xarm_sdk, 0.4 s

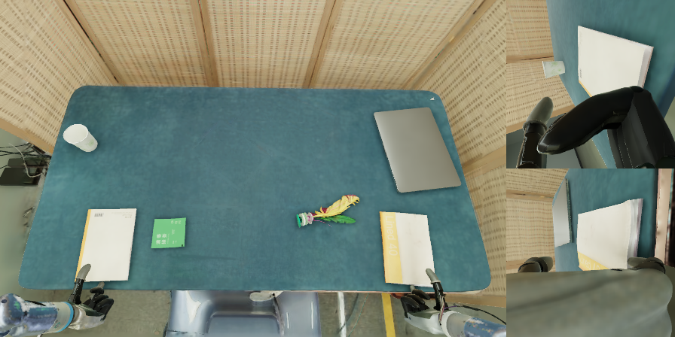R 220 -469 61, 87 -29 -41, -42 1 -91, 89, tips -14 74 132, -27 153 144, -33 74 91, -46 79 77, -59 77 63. L 204 405 65, 88 25 -41, -42 -3 -91, 90, tips 8 82 126, 15 162 132, 34 86 85, 42 90 61, 55 91 48. Camera 222 -6 854, 36 0 -93, 3 -100 1
right.set_servo_cartesian([219.6, -469.2, 61.4, -114.2, -6.7, -105.4])
right.set_gripper_position(762)
right.move_thumb(-14.5, 74.3, 132.0)
right.move_index(-27.0, 153.4, 143.6)
right.move_middle(-33.2, 73.6, 90.9)
right.move_ring(-46.0, 78.6, 77.1)
right.move_little(-58.6, 77.4, 63.0)
left.set_servo_cartesian([204.3, 404.5, 64.6, -114.3, 4.4, -76.0])
left.set_gripper_position(801)
left.move_thumb(8.4, 82.2, 126.4)
left.move_index(14.5, 162.5, 132.2)
left.move_middle(33.6, 86.0, 85.2)
left.move_ring(41.6, 90.4, 61.5)
left.move_little(54.5, 90.9, 47.5)

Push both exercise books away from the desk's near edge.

right.set_servo_cartesian([177.2, -469.0, 109.2, -114.4, -6.8, -106.2])
right.set_gripper_position(824)
right.move_thumb(-14.5, 74.4, 132.0)
right.move_index(-27.0, 153.2, 143.6)
left.set_servo_cartesian([162.6, 403.2, 113.0, -114.4, 4.5, -75.9])
left.set_gripper_position(850)
left.move_thumb(8.4, 82.3, 126.4)
left.move_index(14.6, 162.3, 132.3)
